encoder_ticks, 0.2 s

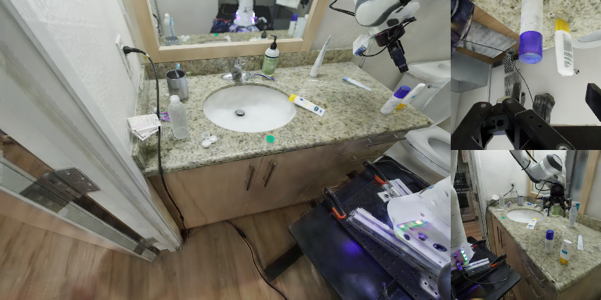R joints -8 17 -16 -111 -36 95 135, 374 -339 184, -65 -40 -65, 54 -84 -1, 71. Camera 148 584 495, 53 -34 -78, -51 -86 3
1956,2236,1864,781,1641,3124,3581,71

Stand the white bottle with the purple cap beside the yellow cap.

1965,2169,1873,672,1601,3198,3574,72
